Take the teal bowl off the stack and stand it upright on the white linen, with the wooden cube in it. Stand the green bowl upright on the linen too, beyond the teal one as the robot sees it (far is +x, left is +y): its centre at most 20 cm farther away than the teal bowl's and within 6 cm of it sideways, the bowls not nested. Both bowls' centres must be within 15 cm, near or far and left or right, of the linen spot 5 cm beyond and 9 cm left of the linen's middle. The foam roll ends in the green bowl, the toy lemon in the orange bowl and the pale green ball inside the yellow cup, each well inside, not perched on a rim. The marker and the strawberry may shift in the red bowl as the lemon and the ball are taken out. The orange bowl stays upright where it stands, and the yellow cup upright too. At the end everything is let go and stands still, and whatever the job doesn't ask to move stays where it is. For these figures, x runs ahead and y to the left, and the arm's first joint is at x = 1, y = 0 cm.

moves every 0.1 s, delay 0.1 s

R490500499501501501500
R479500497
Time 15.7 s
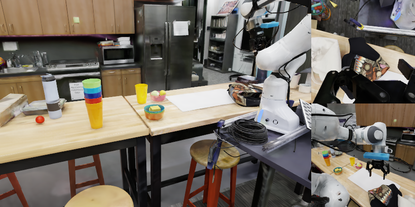C520 R658547574525595479421508440088e664467471

R458501494504502503500
R440501492506503504500
R425501489508504505500
R416501487509505506500
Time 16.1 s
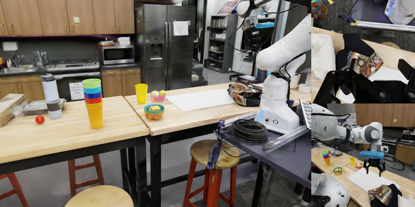C520 R646548573522596481420507441088e664467471

R413500486509506506500
R412501485509506506500
R413501486509506507500
R413501487509506507500
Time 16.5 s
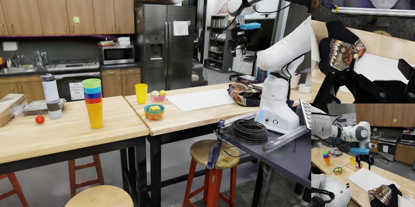C520 R620548568516598488417506445088e665467471

R413502487509507507500
R412502488508507506500
R410502489507506506500
R409501490506506506500
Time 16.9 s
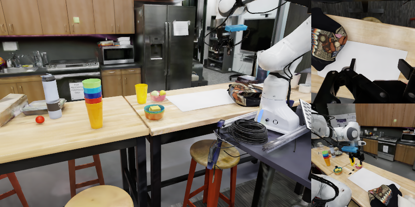C520 R594548563508600498414506450088e664466472

R407500491506506506500
R405500491505506506500
R406500491505506506500
R406500491504506506500
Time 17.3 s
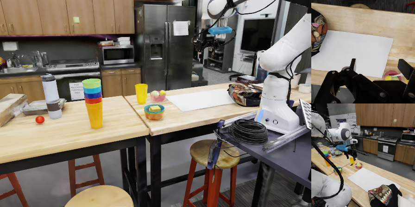C520 R569549560502600507411505454088e658463478

R414500491504506506500
R422500493503505506500
R436499496502504504500
R448499500503504503500
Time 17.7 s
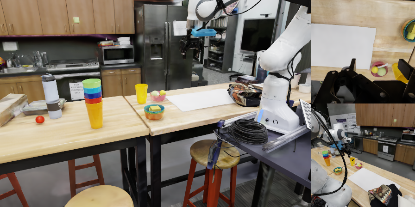C520 R545549555496599512409501458088e649460486

R462498503502503502500
R472498505502503501500
R482498506
R489497506
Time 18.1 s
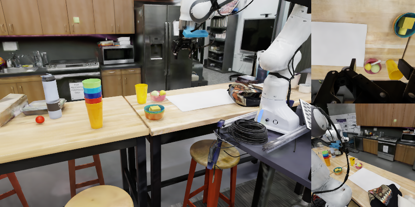C520 R535549554494599513408499460088e644459491

R492497506
R494497506
R495498505
R495498505
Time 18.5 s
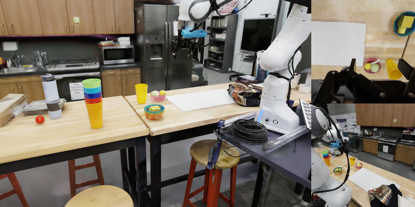C520 R534549554494599513408499461088e643459492

R495499504
R496499503
R498500502
hold
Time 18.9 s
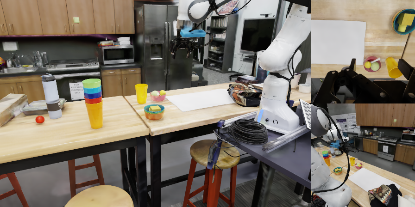C520 R532549555494599515408500462088e642459493

hold
hold
hold
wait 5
R495507495499500500479
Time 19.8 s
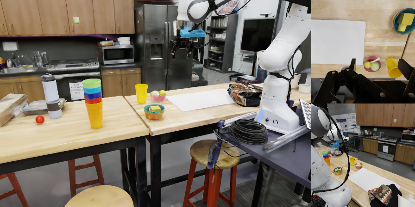C520 R532549555494599514408500462088e641459494

R490516491499500499479
R478532485497501499483
R468545480496501499494
R459558476495502499500
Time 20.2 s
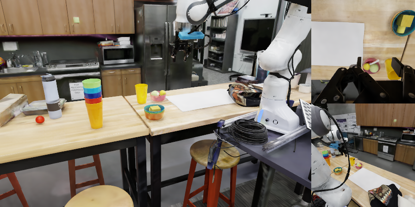C520 R530553552495599514407501462067e639459496

R453565474494502499500
R448568473492502499500
R446570472491502499500
R445570471491503499500
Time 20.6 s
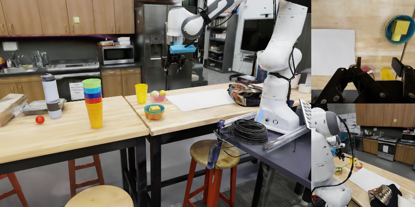C520 R519570544497599512407501464068e628461509

R444570470491503498500
R448565470491502498500
R451560473492502498500
R459551479494502499500
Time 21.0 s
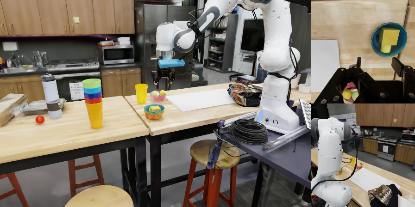C520 R506589536499600505406500466068e613469526

R465543483496502499500
R474532488497501499500
R480523491
R486514495
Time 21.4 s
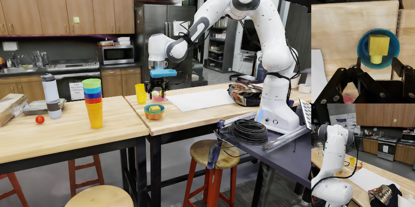C520 R497600530500600500406500467068e602478533

R491508498
R495505499
R498504499
R499504499
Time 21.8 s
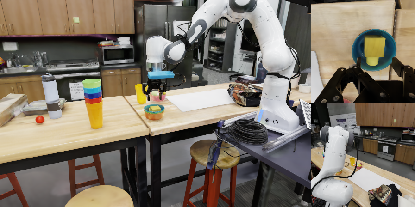C520 R494602530499600499406499467068e600480534

R499504499
R499503499
hold
hold
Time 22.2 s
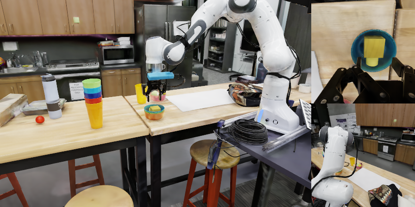C520 R494603529500600500406500467068e599481533

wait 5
R500510500
R499521500500498500500
R498532500
R496539499
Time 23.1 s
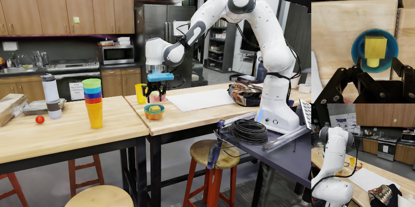C520 R495606530501600500406501466068e597482534

R495537498
R494532498
R496523498
R497516499
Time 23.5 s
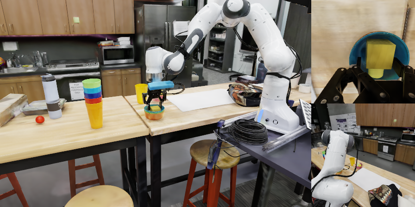C520 R495617530502600500406502465068e593487535

R497508499
R497503500
R497500500
R497499500
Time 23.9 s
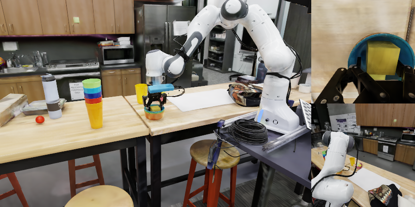C520 R495620530501600500406501465068e592489536

R498499499
hold
hold
hold
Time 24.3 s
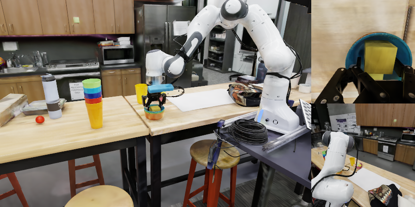C520 R494620529500600500406500465068e592489536

hold
R502500500
R502500500
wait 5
R501499501500499500521
R501498501500499500521
R501498501500499500517
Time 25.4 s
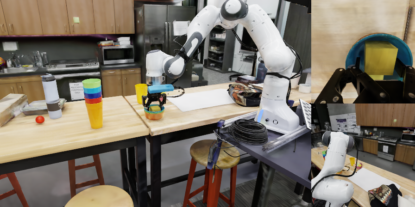C520 R494620529500600500406500465076e592489536

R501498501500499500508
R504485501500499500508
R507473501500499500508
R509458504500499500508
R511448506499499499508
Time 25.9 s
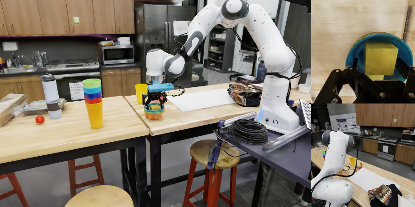C520 R494617530499600501406499465080e593487535

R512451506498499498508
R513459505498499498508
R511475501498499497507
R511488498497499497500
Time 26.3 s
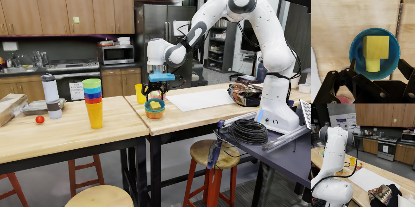C520 R495604533497600502406498465088e599480533

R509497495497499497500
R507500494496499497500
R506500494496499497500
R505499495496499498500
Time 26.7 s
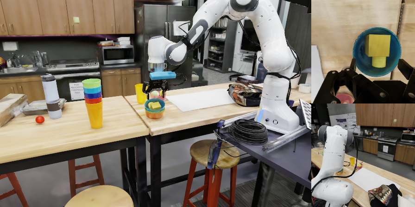C520 R496603533498600503406499465088e601479532

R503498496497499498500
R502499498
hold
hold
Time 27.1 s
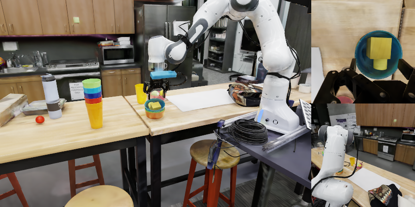C520 R498602532500600500407500464088e601479533

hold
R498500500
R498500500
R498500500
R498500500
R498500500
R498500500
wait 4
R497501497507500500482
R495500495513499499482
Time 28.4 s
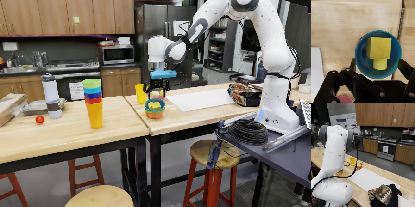C520 R497602532500600500407500464086e601479532

R493500494520499499485
R492499494523499499500
R493498497521500499500
R494497501518500500500
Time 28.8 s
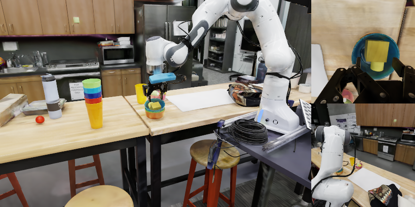C520 R496602529502599515408508462069e598479528

R495497506513501501500
R496498509508501501500
R498499510505501501500
R498500509504501501500
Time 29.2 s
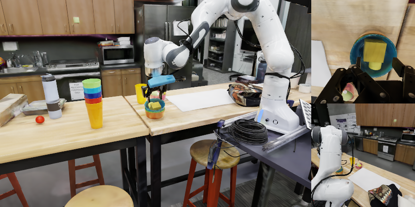C520 R495601527503597525408512463069e596479523

R498501507504501502500
R498501506503500502500
R499501503
hold
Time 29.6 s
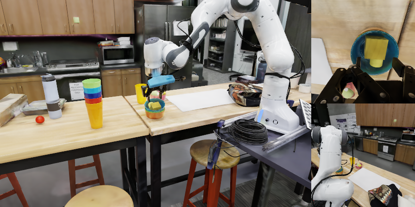C520 R495601529503596528408513464069e596479523

hold
hold
hold
hold
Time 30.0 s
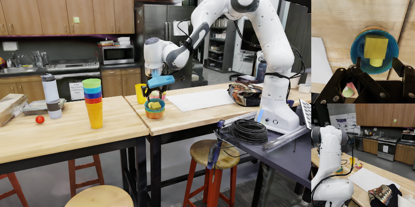C520 R494601530502596529408513464069e596479523

hold
R502501500
hold
hold
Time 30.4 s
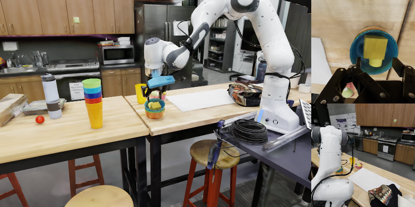C520 R494602529501596528408512464069e596479523

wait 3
R500507503
R499515506500500499500
R498522507
R497529507
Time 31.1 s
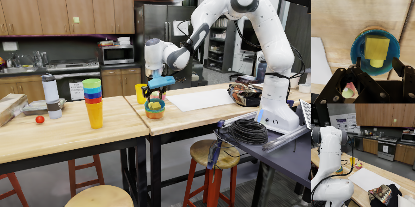C520 R495603531502596529408512464069e596480523

R496531505
R495530504
R496525502
R496521501
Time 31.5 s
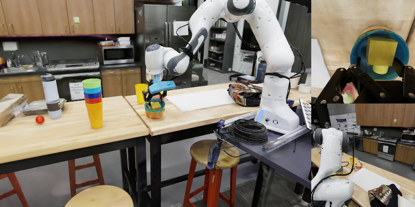C520 R496610533502596528408513464069e593482525

R495514500
R495509499
R495506498
R495505498
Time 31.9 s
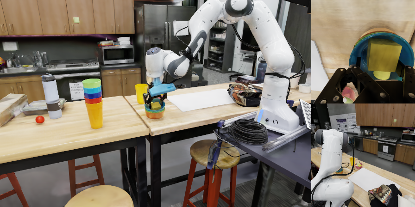C520 R496613534502596528408513464069e592484526

R495505499
R495505499
R495504499
R494503499
R495502500
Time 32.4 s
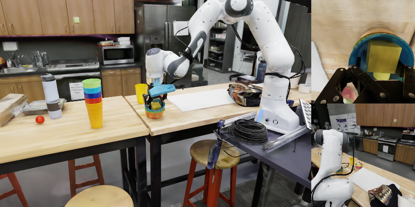C520 R496614533502596528408513464069e592484526

R496501501
hold
hold
hold
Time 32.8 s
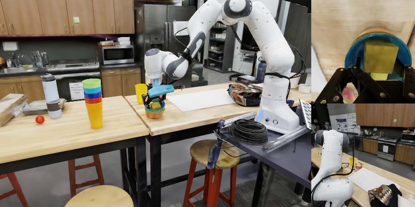C520 R494615533502596528408512464069e591485526

R502499500
R502499500
R502499500
R502499500
R502499500
R502499500
R502499500
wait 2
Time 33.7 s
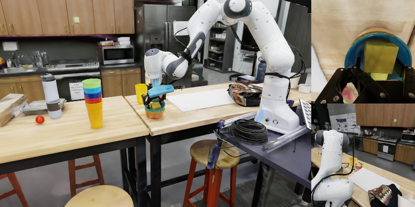C520 R495615533502596528408513464069e591485526

R501499500500500500519
R501498500500500500519
R501498500500500500515
R500498500500500500508
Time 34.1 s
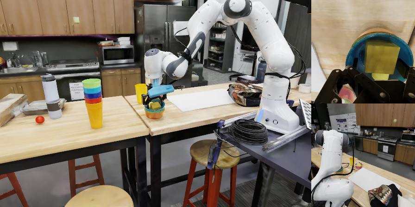C520 R495615533502596528408513464080e591485526

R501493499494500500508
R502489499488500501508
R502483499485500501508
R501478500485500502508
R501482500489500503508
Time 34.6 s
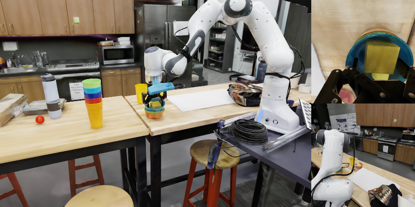C520 R495613533503598521407511464080e592485528

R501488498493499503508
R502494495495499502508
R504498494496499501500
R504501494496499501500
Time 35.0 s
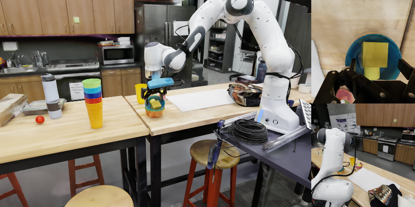C520 R494609534502599516407508463088e594483530

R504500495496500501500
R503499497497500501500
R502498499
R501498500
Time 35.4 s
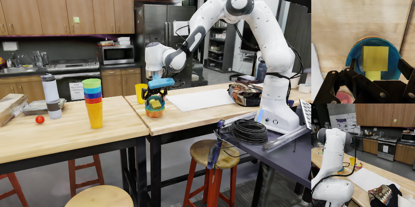C520 R495610533502599513407507463088e595483530

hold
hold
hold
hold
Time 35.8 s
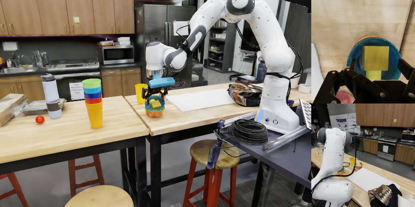C520 R495609533501599513407506463088e596482530

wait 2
R500491500500500500483
R500481499500500500483
R504468502502496501487
R510459506505492501500
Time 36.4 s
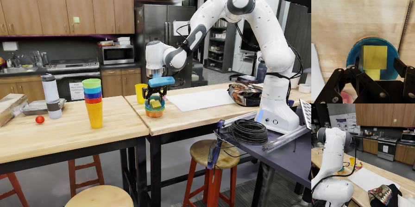C520 R495607533500599512408505462073e597481530

R521465515510482501500
R531473521515474501500
R533483524517471502500
R532490523516472503500
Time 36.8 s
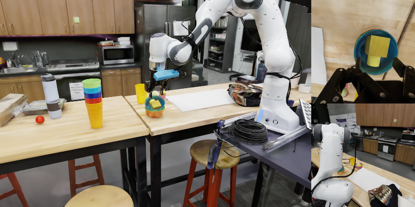C520 R498597536495598520415506447071e603474526

R527494520513478502500
R521495517511482502500
R512495512508489502500
R506495508505493501500
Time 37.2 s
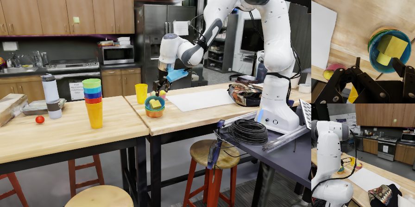C520 R505596541488595529428512431071e610469523

R502496505504496501500
R499496505503497501500
R498497505502498501500
R497498505
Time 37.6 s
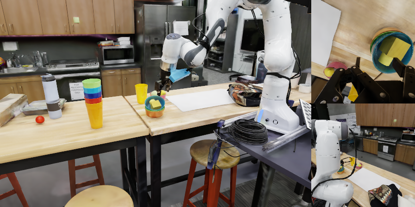C520 R507595541486594530431513429071e612468522

R498498505
R498499503
R499499502
R499500500
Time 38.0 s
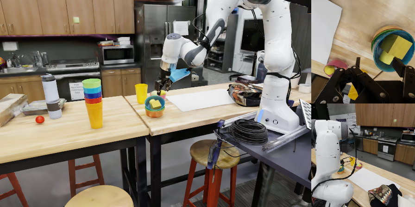C520 R506595542485594531431513428071e612468522

hold
hold
R499500499500500500460
R499500499500500500460
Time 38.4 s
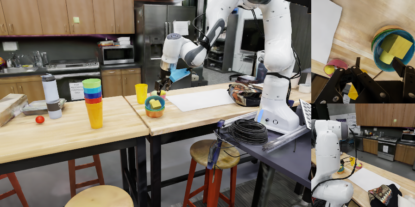C520 R506595542485594532432513428069e612468522

R497508503500500500460
R495517506500501500465
R494526508500501500475
R492533507499502500486
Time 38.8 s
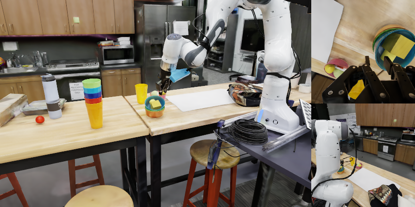C520 R506596544485593533432514428031e612468523

R491534505
R490530504
R489521502
R490515500
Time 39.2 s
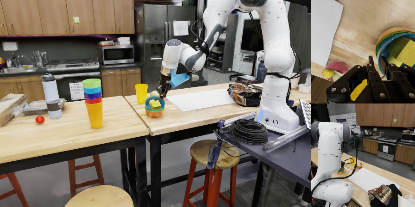C520 R507603546485593533432515428022e608471525

R490510498
R490508498
R491507498
R491507499
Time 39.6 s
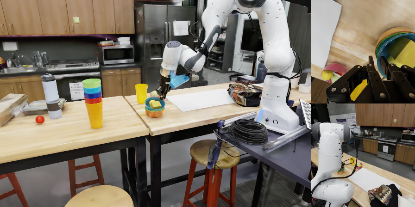C520 R506604546485594532432514428022e607472526

R493506499
R495505500
R498503501
hold
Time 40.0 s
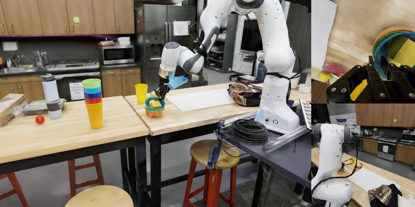C520 R504606546485594532431513429022e605474527

hold
R501498500
R502498500
R502498500
R502498500
R502498500
R502498500
R502498500
R502498500
R502498500501500500478
